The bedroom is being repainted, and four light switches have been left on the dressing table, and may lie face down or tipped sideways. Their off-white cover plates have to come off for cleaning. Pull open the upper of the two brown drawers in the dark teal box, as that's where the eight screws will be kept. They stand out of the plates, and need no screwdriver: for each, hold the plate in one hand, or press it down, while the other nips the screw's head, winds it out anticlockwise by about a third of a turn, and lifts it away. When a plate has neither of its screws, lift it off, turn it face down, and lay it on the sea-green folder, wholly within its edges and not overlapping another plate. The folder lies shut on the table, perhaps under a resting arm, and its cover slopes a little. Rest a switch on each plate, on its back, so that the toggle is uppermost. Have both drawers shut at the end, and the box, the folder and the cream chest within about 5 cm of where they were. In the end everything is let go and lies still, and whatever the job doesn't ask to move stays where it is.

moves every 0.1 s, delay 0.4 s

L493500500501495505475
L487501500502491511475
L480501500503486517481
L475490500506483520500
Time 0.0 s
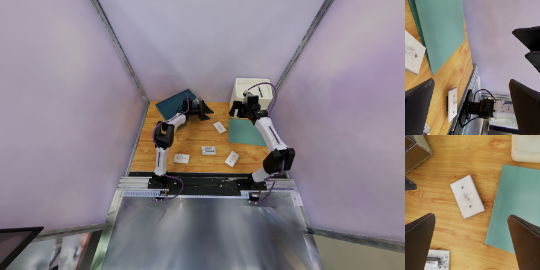C561 R557678393474559576595528511086 L517694402596520519523404485086

L472481501510482521500
L470481501511482522500
L470488502509482523500
L469495501507481524500
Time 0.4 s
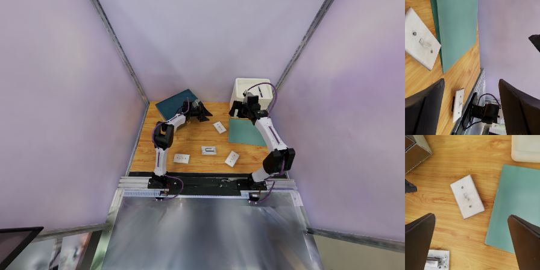C561 R557678393474559576595528511086 L515700402592531525534406492061

L469498501506481524500
L470497499506481524500
L470494499507481524500
L468492500507481524500
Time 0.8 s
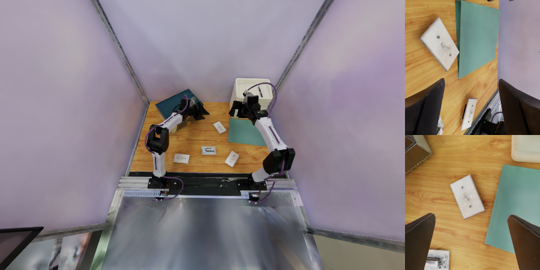C561 R557678393474559576595528511086 L507696403578546543553416493061

L467491500507481524500
L466490500507481525500
L465490500507480525500
L465487501508480525500
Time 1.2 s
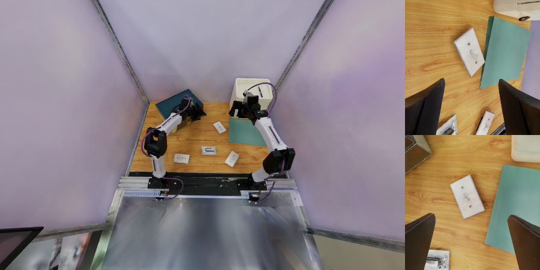C561 R557678393474559576595528511086 L499698402555561557573431503061

L465484502509480524500
L464480503510480524500
L464478504511480523500
L464476505511479523500
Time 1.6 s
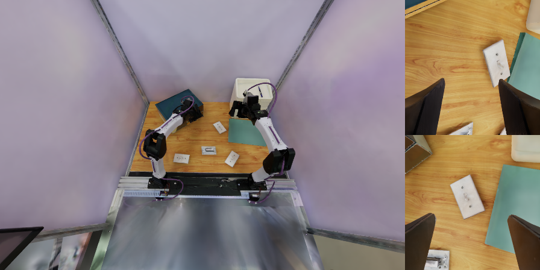C561 R557678393474559576595528511086 L491701401530570565585450515061

L465477505511479523500
L466479506511479523500
L474483505509483517500
L479492505507483516500
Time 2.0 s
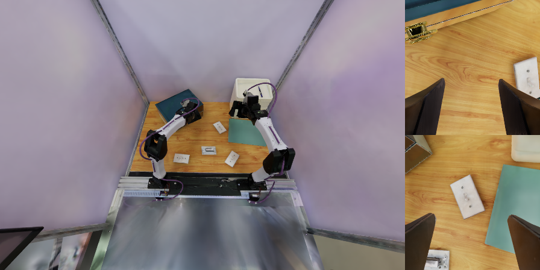C561 R557678393474559576595528511086 L484703400506572569591468526061

L483499505506484515500
L487502505506485515500
L489501503505488512500
L491497503506489510500
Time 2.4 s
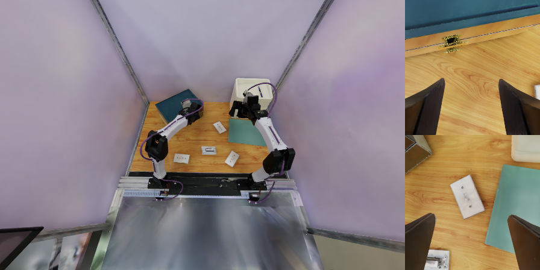C561 R557678393474559576595528511086 L477700401482566573591483537061

L492494504506489509500
L493494505507488510500
L495498504506488511500
L494498502505490510500
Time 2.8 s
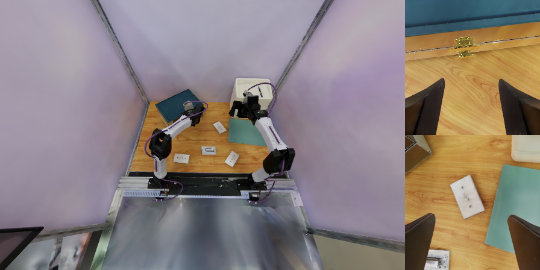C561 R557678393474559576595528511086 L475704401467562572589494545061

L493495501504492507500
L492491501504494505500
L494487503505495503500
L495488503505496503500
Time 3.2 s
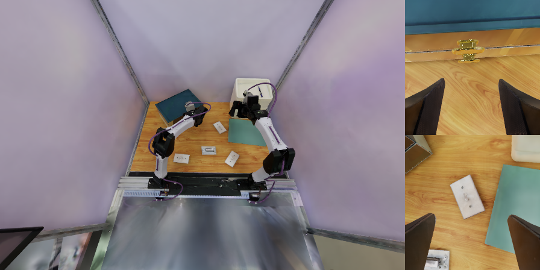C561 R557678393474559576595528511086 L475706401458557571586499552061

L496489503504496503500
L497491503504497502500
L498495502502498502500
hold
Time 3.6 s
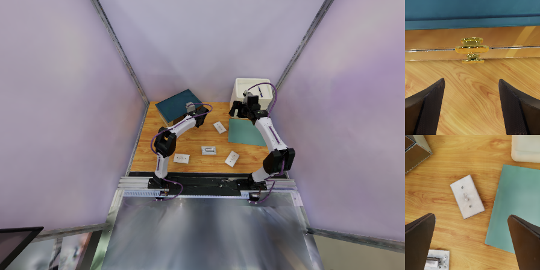C561 R557678393474559576595528511086 L474707401454555569584502554061

hold
hold
hold
hold
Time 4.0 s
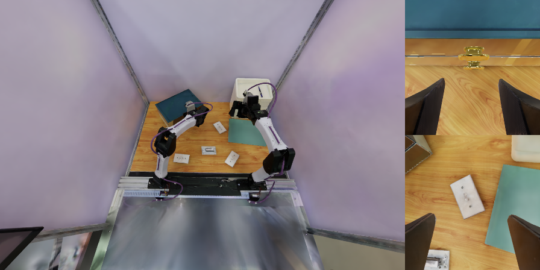C561 R557678393474559576595528511086 L473704402450551570582501557061

hold
L499502504
L497505508
L494506514
L492507518
L490504520
L489501520
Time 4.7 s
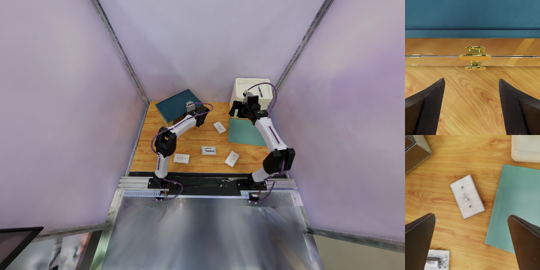C561 R557678393474559576595528511086 L473704402450551570582502557061

L493500517501502498500
L497500514500503497500
L500501510500503497500
L501502507499503497500
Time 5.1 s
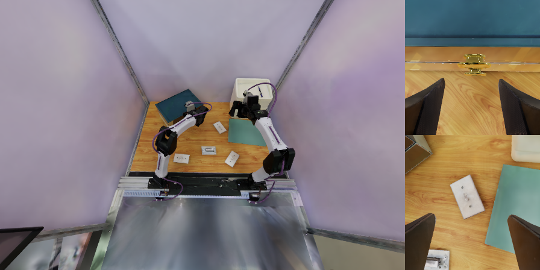C561 R557678393474559576595528511086 L471706405448551569581504558061

L501502506499503497500
L501502505499502497500
L501502505499502497500
L501502505499502497500
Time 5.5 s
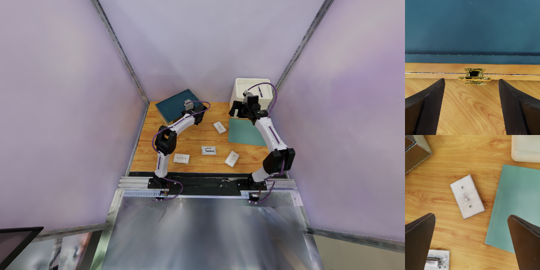C561 R557678393474559576595528511086 L469706408448550569581503558061

L501502505500502498462
L501502504500501498462
L502501502500501499472
L501501501500501500484
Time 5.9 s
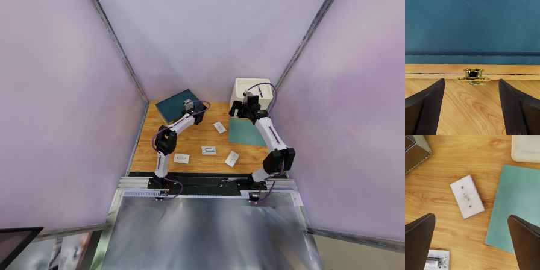C561 R557678393474559576595528511086 L469706408449551570582503558061

L501501501500501500484
L501501501500501500484
L506501494
L510501488
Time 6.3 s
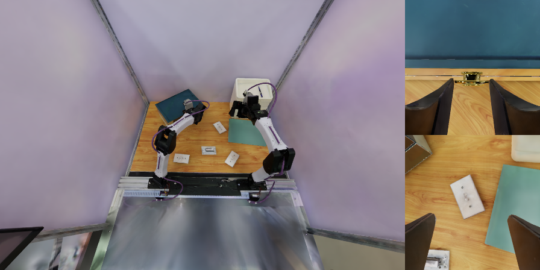C561 R557678393474559576595528511086 L469706409450551570582502557040

L516502478
L520502471
L520502470
L521502467
L520502468
L519502469
L516502473
L514502475
L513502477
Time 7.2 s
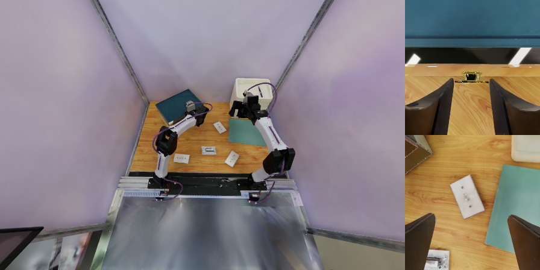C561 R557678393474559576595528511086 L473706404449550570582503558040

L513502477
L513502477
L511502479
L511501480
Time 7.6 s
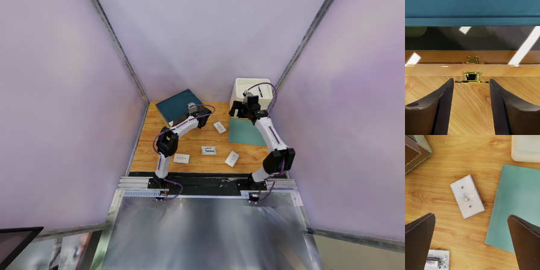C561 R557678393474559576595528511086 L476706400449550570582503558040

L511501479
L510502481
L509501483
L507501485
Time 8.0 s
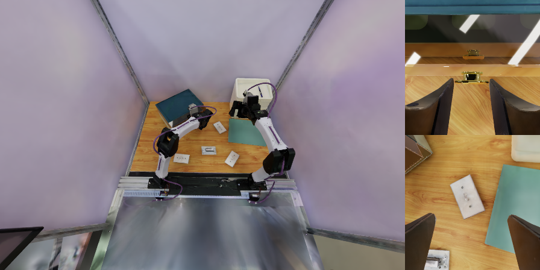C561 R557678393474559576595528511086 L477706398449550570582503558040

L506501486
L506501486
L506502486
L505502487
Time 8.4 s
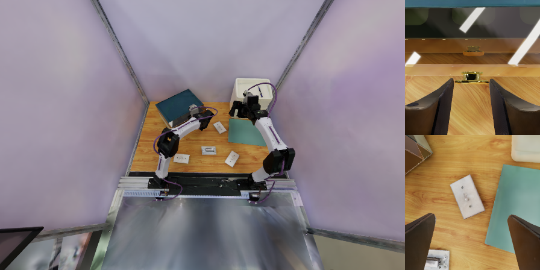C561 R557678393474559576595528511086 L478706397449550570582503558040

L503501490
L500501495
L498501498
L497501500
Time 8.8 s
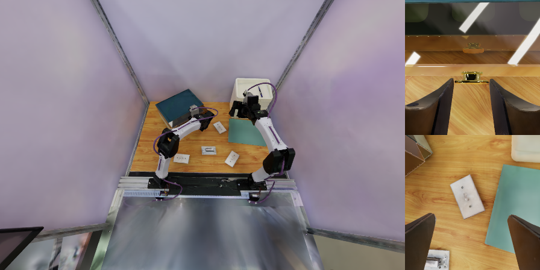C561 R557678393474559576595528511086 L480706394450549571582502557040

L497501500
L497501500
L497501500
L498501500
